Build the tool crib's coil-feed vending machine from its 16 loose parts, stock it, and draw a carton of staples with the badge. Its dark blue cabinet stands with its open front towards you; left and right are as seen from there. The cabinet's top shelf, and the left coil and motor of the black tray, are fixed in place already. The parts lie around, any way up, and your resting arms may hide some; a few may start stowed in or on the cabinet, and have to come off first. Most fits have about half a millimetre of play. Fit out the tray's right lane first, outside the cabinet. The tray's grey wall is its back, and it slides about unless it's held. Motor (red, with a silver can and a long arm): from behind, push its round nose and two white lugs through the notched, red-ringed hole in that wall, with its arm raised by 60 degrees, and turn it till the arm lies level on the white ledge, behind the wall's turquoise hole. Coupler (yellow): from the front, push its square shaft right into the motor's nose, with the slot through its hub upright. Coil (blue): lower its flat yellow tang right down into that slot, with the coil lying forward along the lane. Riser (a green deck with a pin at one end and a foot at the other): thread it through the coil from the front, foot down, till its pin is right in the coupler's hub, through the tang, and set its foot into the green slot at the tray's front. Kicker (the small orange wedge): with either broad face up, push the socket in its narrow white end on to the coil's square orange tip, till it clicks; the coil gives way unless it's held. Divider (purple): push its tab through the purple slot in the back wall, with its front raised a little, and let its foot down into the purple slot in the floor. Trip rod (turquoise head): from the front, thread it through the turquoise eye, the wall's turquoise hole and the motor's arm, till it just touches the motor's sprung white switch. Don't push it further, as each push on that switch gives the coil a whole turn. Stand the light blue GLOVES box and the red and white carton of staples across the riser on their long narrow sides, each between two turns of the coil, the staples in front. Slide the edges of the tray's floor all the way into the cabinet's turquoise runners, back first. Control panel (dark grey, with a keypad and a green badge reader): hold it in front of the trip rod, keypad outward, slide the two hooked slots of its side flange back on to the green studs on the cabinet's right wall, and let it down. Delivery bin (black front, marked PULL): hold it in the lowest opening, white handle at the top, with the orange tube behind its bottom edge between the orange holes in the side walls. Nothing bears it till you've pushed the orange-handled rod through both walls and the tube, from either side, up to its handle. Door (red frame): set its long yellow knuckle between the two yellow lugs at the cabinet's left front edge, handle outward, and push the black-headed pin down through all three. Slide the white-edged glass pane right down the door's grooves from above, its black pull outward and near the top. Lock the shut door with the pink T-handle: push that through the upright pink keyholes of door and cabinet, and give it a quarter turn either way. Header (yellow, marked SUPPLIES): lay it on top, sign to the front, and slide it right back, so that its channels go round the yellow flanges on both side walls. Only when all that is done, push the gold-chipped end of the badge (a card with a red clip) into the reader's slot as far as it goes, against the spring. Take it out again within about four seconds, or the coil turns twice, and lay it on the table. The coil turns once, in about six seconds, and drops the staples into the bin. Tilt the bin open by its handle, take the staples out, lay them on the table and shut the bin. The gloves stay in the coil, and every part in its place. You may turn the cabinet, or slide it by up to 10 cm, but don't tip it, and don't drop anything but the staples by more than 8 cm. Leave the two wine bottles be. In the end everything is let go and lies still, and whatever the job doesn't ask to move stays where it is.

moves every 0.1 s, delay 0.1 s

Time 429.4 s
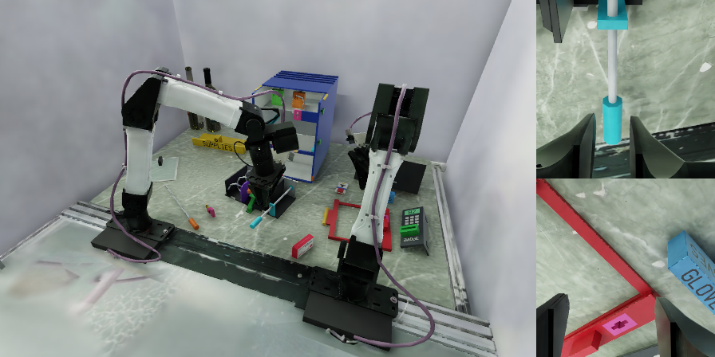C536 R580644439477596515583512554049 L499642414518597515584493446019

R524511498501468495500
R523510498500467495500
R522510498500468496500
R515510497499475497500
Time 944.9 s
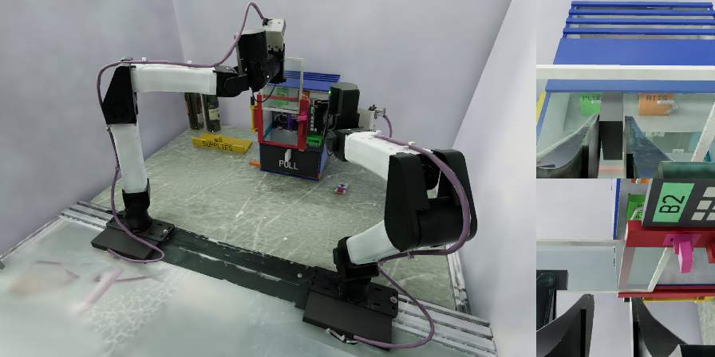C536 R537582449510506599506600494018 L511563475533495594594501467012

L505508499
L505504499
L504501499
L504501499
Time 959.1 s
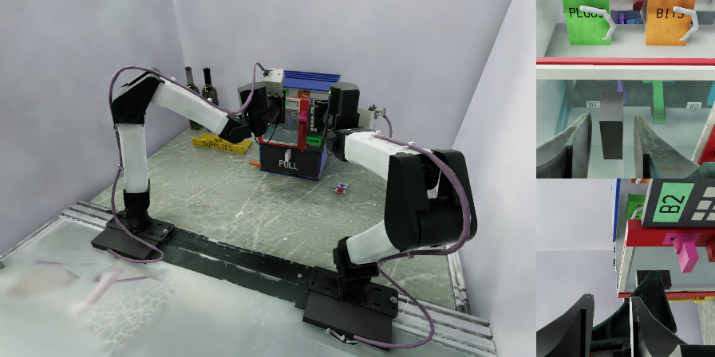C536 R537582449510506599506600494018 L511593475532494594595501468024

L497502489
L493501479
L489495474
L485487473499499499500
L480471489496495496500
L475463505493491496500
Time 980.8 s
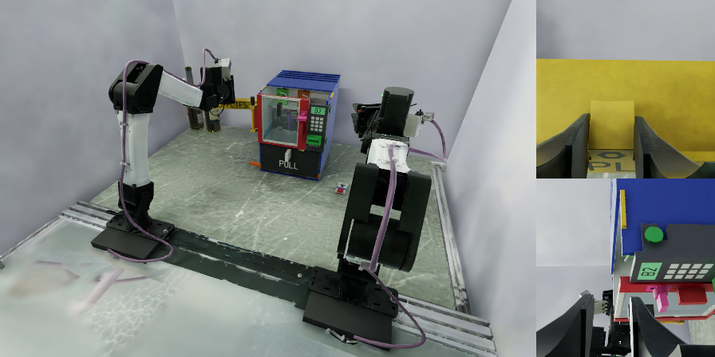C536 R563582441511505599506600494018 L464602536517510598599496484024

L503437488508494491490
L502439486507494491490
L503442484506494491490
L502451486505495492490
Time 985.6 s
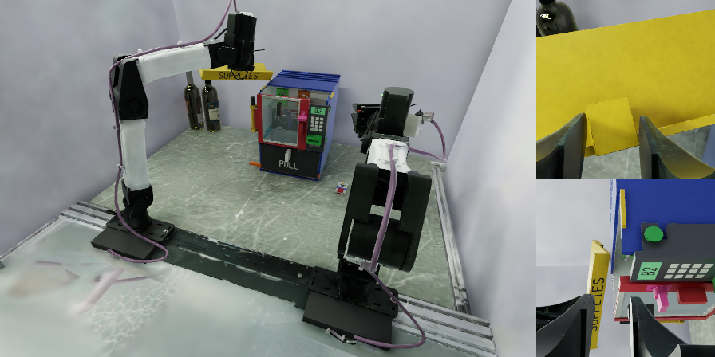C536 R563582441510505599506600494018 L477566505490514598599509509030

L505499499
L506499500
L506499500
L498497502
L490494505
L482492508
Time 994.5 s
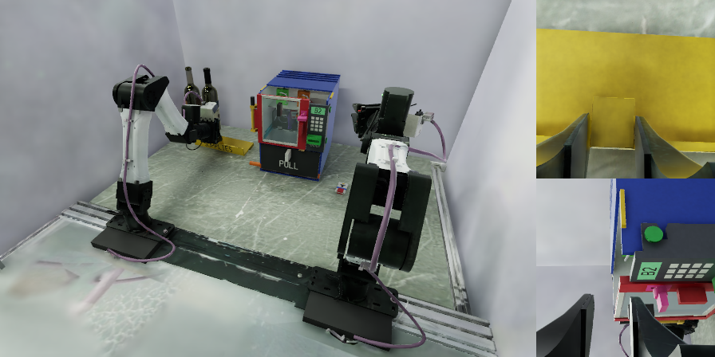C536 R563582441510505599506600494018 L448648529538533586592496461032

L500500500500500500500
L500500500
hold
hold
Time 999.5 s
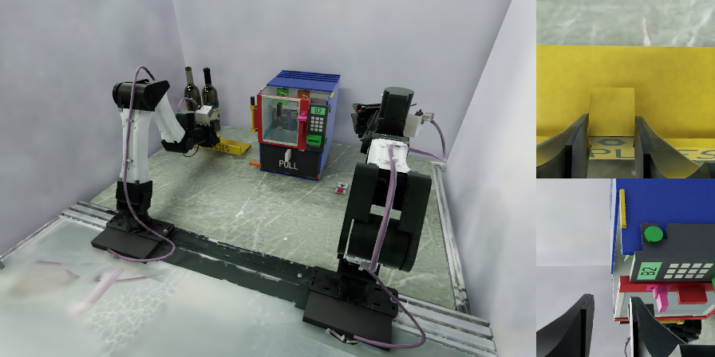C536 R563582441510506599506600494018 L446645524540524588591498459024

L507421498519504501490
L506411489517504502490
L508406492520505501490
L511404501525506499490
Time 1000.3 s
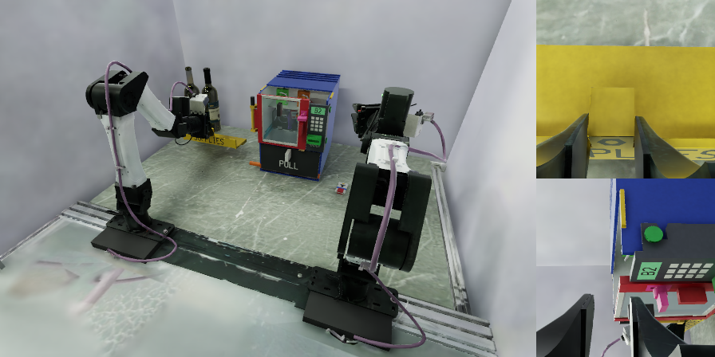C536 R563582441510506599506600494018 L442635517536533587593498462024

L515419508527507498490
L515427510526507499490
L516429511526507499490
L516428511526507498490
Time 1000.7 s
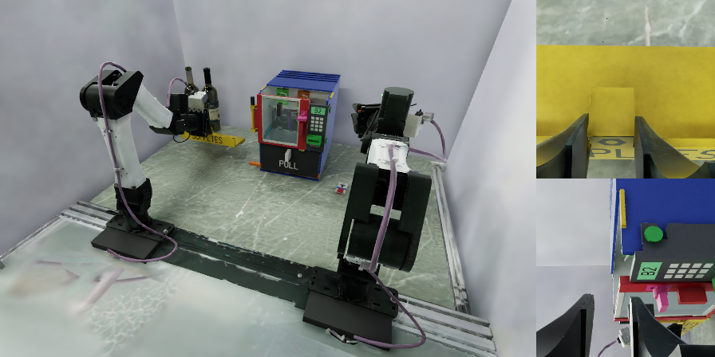C536 R563582441510506599506600494018 L442632515536533587593499463024

L515428512526506498490
L510415503523504498490
L507427503520503497490
L501428492514501498490
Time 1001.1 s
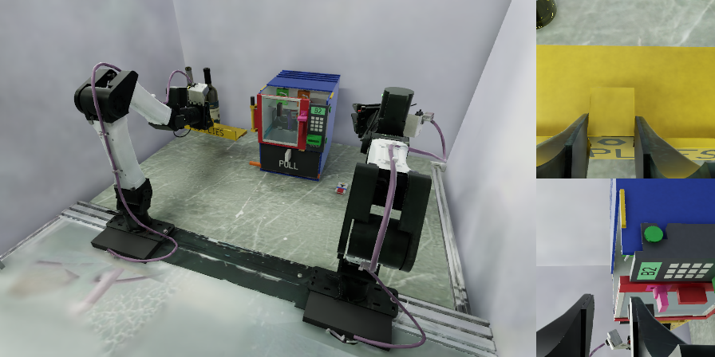C536 R563582441510506599506600494018 L444620516539523589591504459024

L497438484507499500490
L497444476
L497441472500498502490
L497443470499496502490
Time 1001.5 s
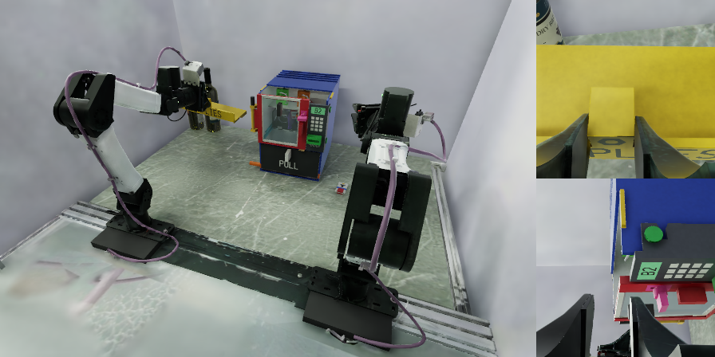C536 R563582441510506599506600494018 L444599510541515590590508458024

L497449470497495503490
L498456469495495503490
L497459470494494503490
L501461469494494503490
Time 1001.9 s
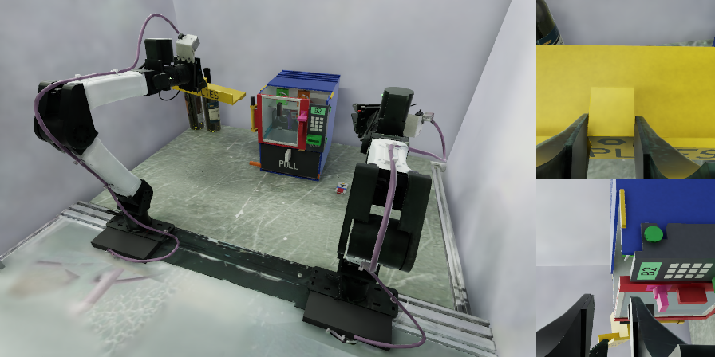C536 R563582441510506599506600494018 L446578498540515590590510458024

L505462467495493503490
L514473470495493503490
L519484474495492502490
L520494481495491501490
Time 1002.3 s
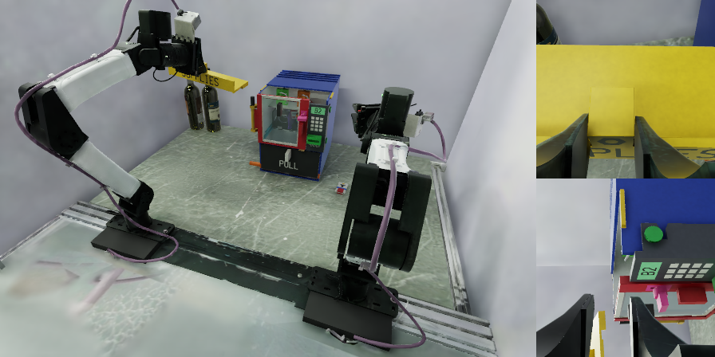C536 R563582441510506599506600494018 L451564486540518590590513457024

L523499485496490501490
L527499489497489500490
L529498491498489499490
L532498493499489498490
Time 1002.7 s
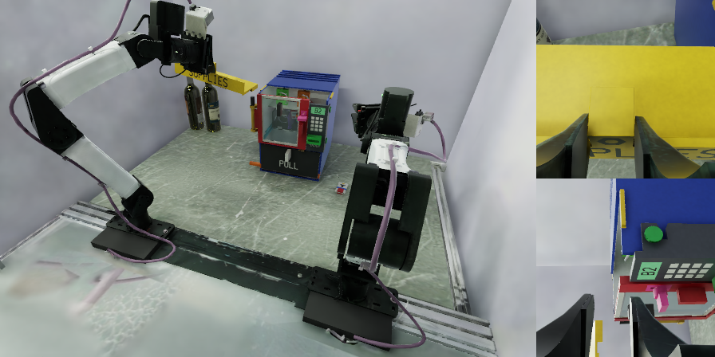C536 R563582441510506599506600494018 L460562476539523589589515457024

L533498495500489497490
L534499496501490497490
L537500496501491496490
L539501496501491496490
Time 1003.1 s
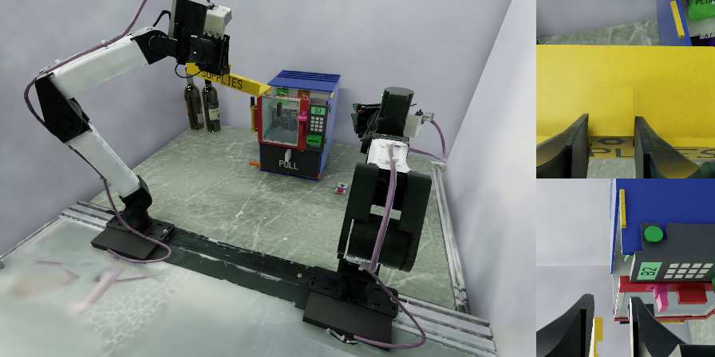C536 R563582441510506599506600494018 L471561470538525589589517458024

L539500496501491495490
L541500495501491495490
L542502494501492496490
L540502493501492496490
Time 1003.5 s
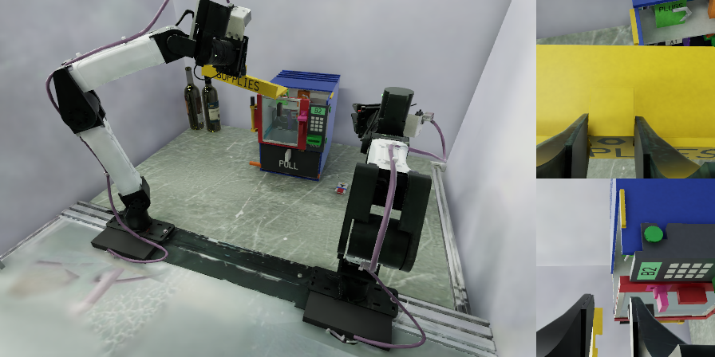C536 R563582441510506599506600494018 L484561465537524590589517459024

L541503492500492496490
L542504492500492496490
L532504496500492496490
L531507496501493497490
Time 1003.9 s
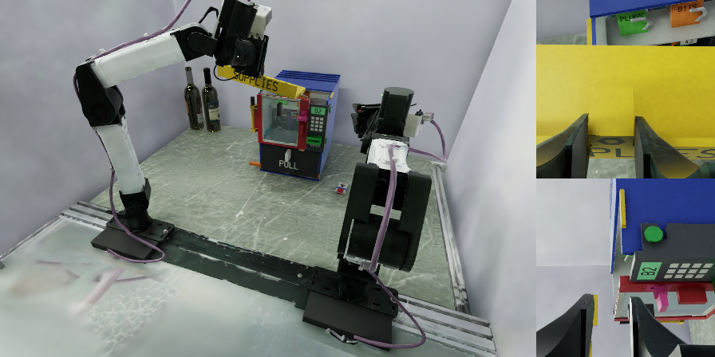C536 R563582441510506599506600494018 L497560461537524590590516459024

L530508496501493498490
L536505493501493498490
L542507491501493498490
L540511493500493499490
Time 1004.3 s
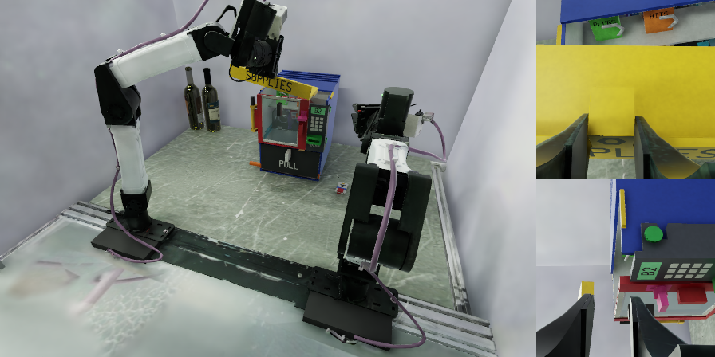C536 R563582441510506599506600494018 L506559457537523590590515460024

L534513496500493500490
L522513500501493500490
L513512509501493500490
L508512515501494499490
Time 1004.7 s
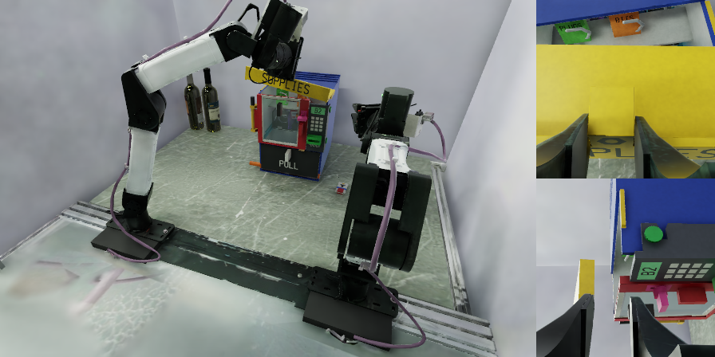C536 R563582441510506599506600494018 L516560454536524590590515460024

L508510519501494498490
L509511517501494498490
L511512519501495498490
L513512518501495498490
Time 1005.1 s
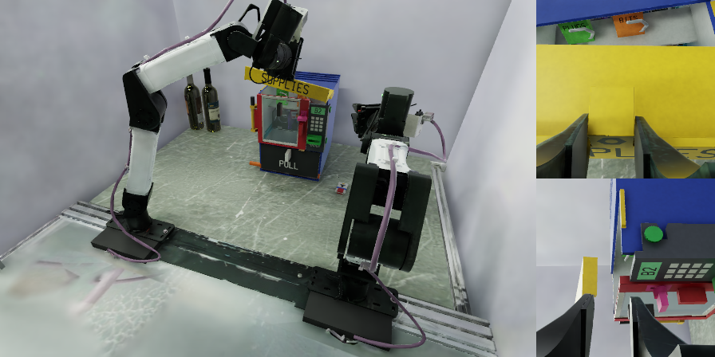C536 R563582441510506599506600494018 L515560455535524591591515461024

L515513519501496498490
L515514519501496499490
L515513519501497498490
L514512517501497498490
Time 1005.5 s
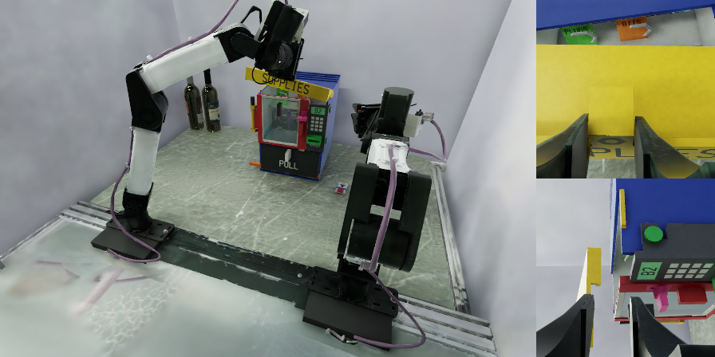C536 R563582441510506599506600494018 L516561458534524591591515462024

L513510514501497498490
L513512512501497498490
L512512511501497499490
L512512511501497498490
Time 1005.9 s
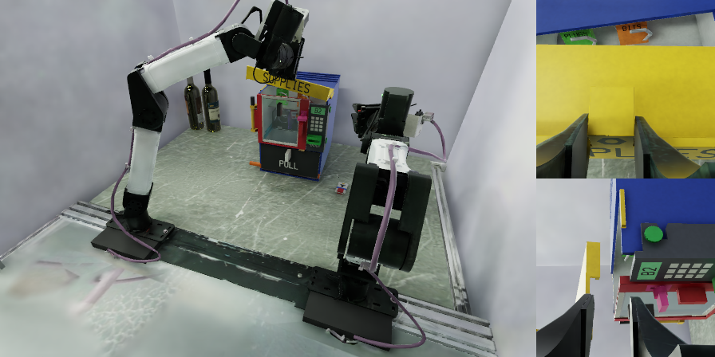C536 R563582441510506599506600494018 L517561459534523591591515462024

L512513511501497499490
L510513510500497499490
L507510507
L503504503
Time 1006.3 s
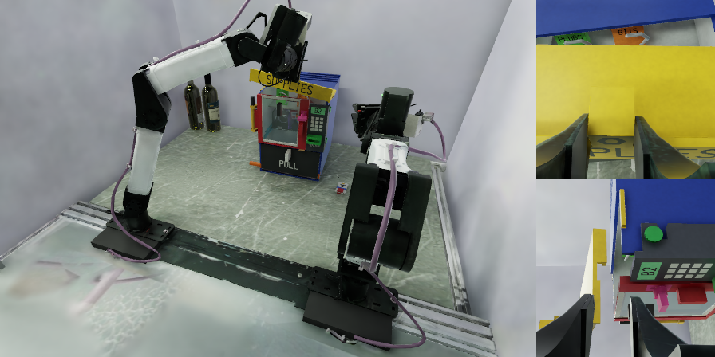C536 R563582441510506599506600494018 L519564462533523592592515463024

hold
L498496499
L497496499
L497497499
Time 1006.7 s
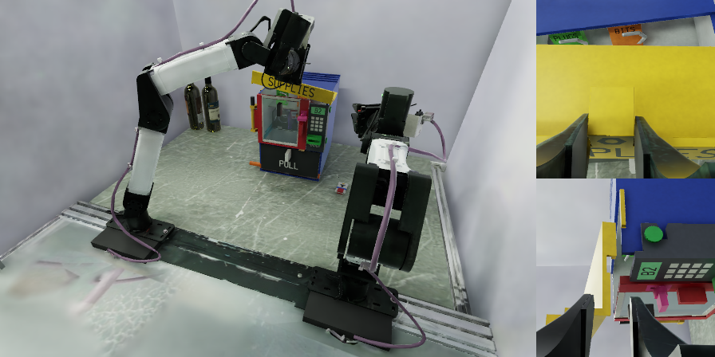C536 R563582441510506599506600494018 L520565462532523592592515464024

L497497499
L497497499
L497497499
L498497499
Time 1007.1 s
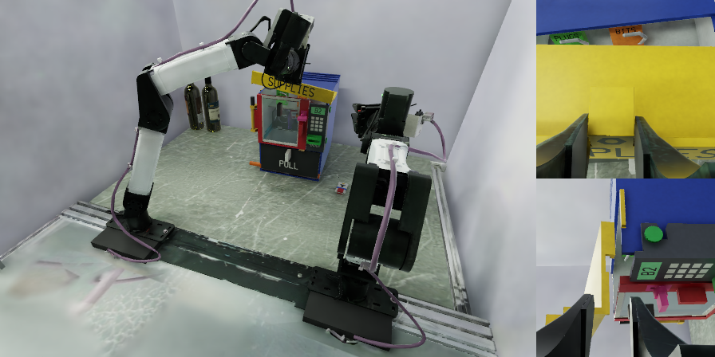C536 R563582441510506599506600494018 L520565462532523592592514464024

L498498499
L498498499
L498498499
L498498499
L498498499
L498498499
L498498499
L498498499
L498498499
L497500500499499499490
L495502500497498498490
L494504500496498497490
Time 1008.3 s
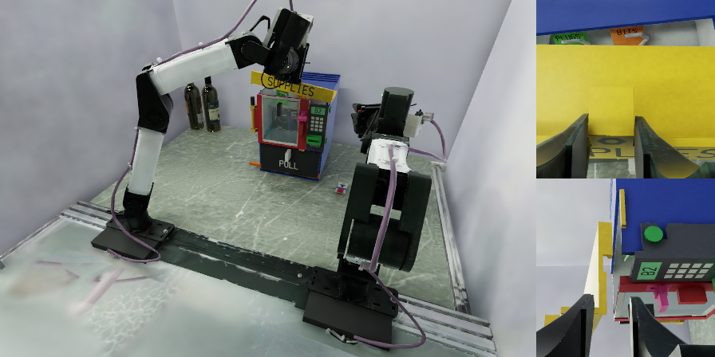C536 R563582441510506599506600494018 L520564462532523592593513465024

L493505500495497497490
L495502501496498497490
L496500501497499498490
L498497502498499497490
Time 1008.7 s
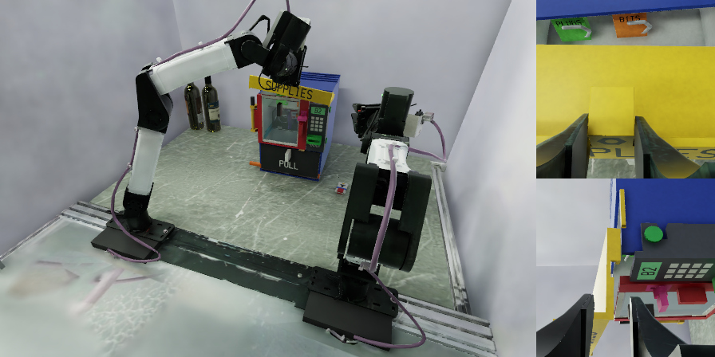C536 R563582441510506599506600494018 L518567462530526592593511466024

L499496502
L499495503
L500495503
L500497503
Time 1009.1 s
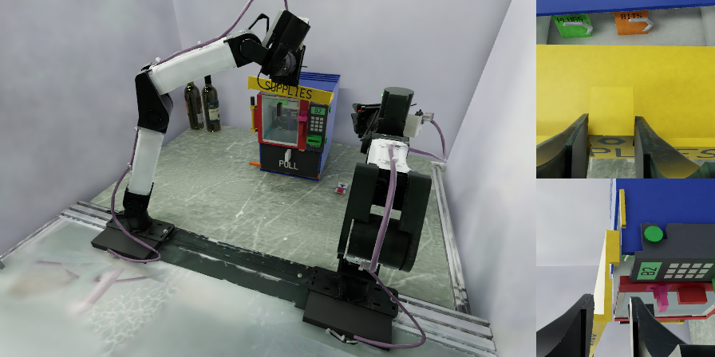C536 R563582441510506599506600494018 L518566462530526592594510467024

L501500502
L502503501
L503503500
L503503500
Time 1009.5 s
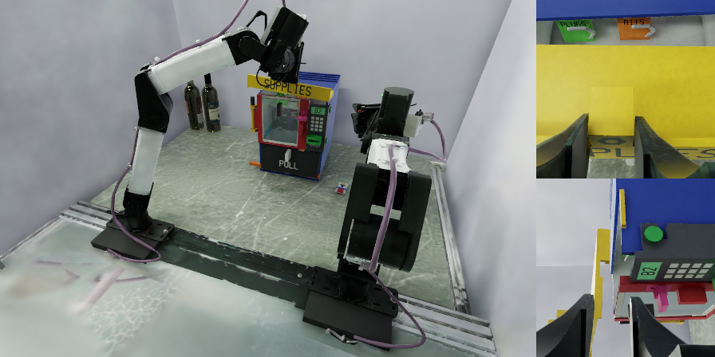C536 R563582441510506599506600494018 L517565462530526592594508467024

L503503500
L502504500
L502503500
L502503500
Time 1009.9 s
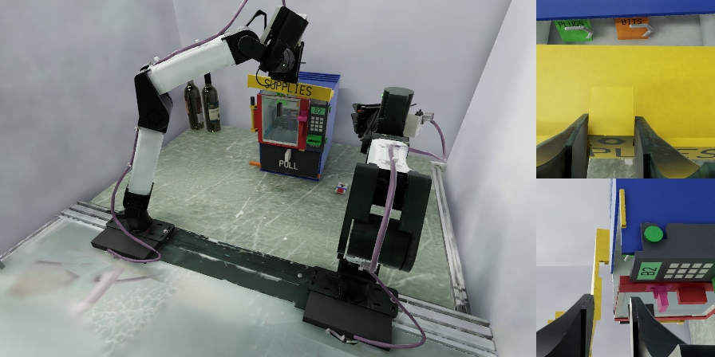C536 R563582441510506599506600494018 L517565462530526592594508467024

L502503500
L502503500
L502503500
L502503500
L502503500
L502503500
L501503500
L501501500
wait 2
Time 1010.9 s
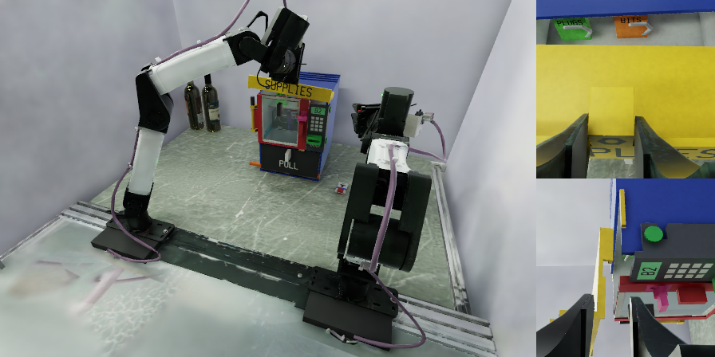C536 R563582441510506599506600494018 L518566462530527592594508467024

L500503500
L500506501
L501510501
L500511501500500500490
L499505501
L496503501
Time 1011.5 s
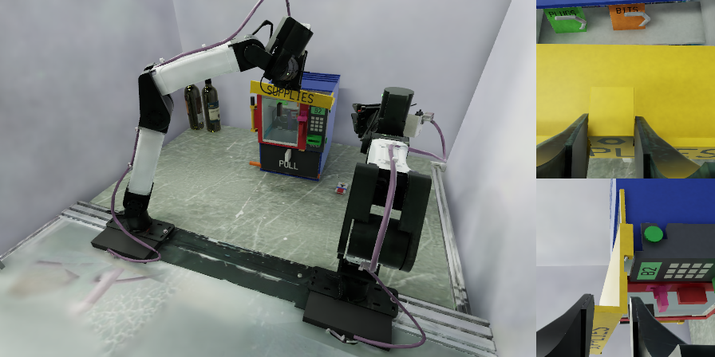C536 R563582441510506599506600494018 L519570463529527592594509467024

L494501501
L493500501
L491499501
L489499502
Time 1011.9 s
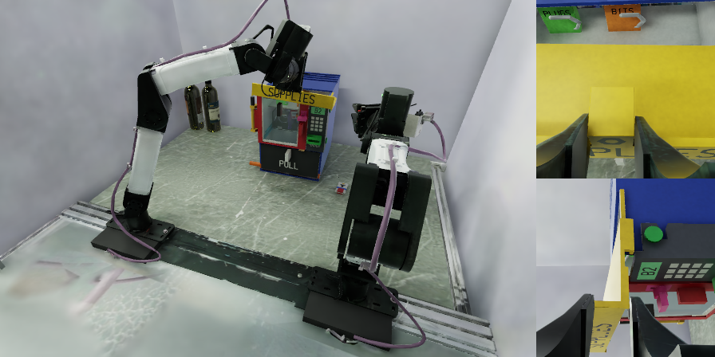C536 R563582441510506599506600494018 L520571463530526592594507467024

L487499502
L485498503500501503490
L486498502500501504490
L486497502500500504490
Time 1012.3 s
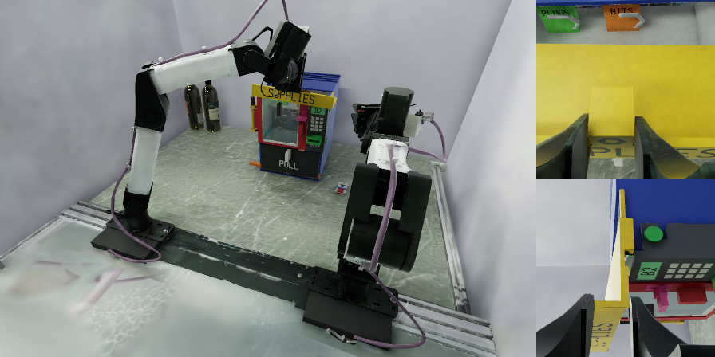C536 R563582441510506599506600494018 L520571463530526592594506467024

L486500502500500502490
L485503502499500499490
L485503502
L485504502498500498490
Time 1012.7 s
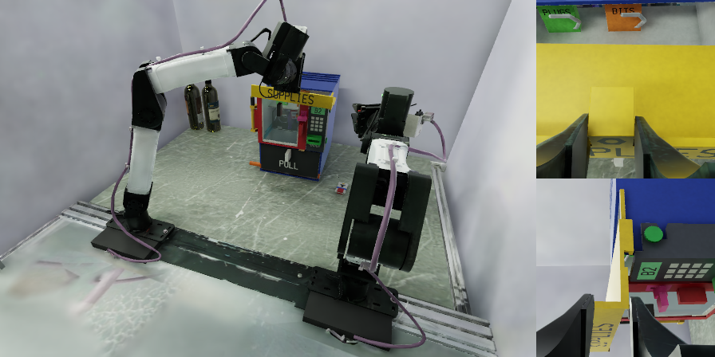C536 R563582441510506599506600494018 L519572463531526592594505467024

L487506503497500496490
L489506502497500496490
L491507503497500497490
L493508503497500499490
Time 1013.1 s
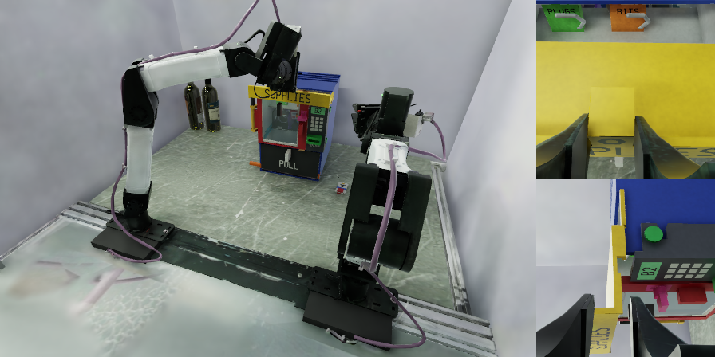C536 R563582441510506599506600494018 L517571463532525591594501466024

L495509502
L496508502
L496508502
L496508502
L496508502
L496508502
L496508502
L496508501497500502490
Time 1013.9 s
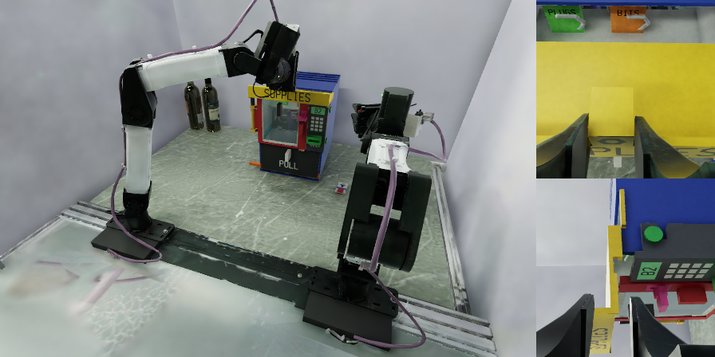C536 R563582441510506599506600494018 L516571463533525591594500466024

L498507500
L498501498
L498500498
L499500501
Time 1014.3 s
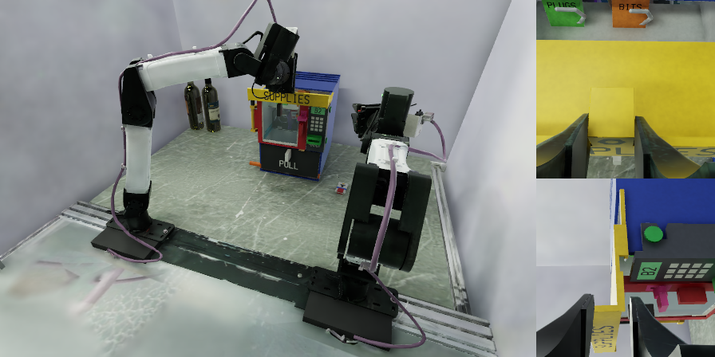C536 R563582441510506599506600494018 L516573464533526591594498467024

L500499504
L501499506
L502499508
L503499511
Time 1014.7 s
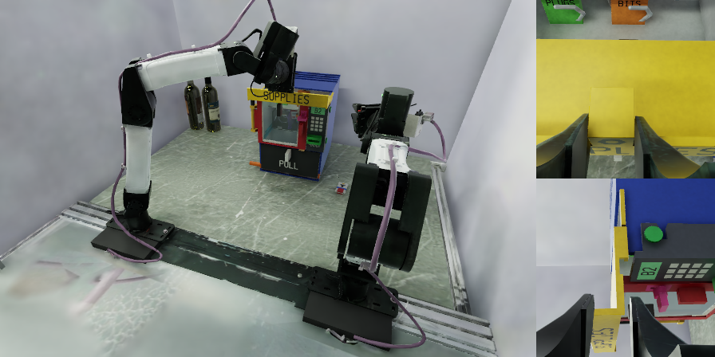C536 R563582441510506599506600494018 L516573464534528590594499465024

L504498512502499502490
L505499515503498502490
L506499517503498502490
L506499517503498501490
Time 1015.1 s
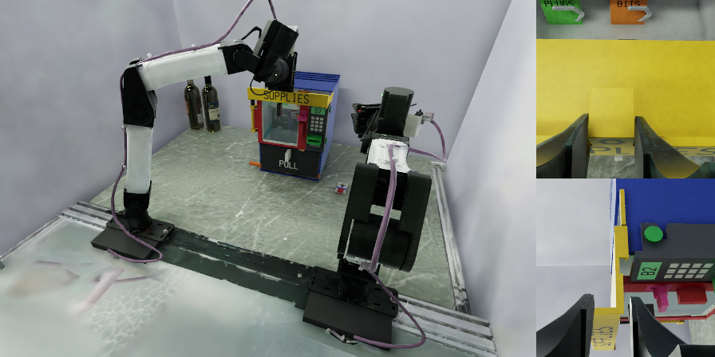C536 R563582441510506599506600494018 L516573465534529589593499464024

L506498518503498501490
L506498518503498501490
L506498518503497501490
L506498518503497500490
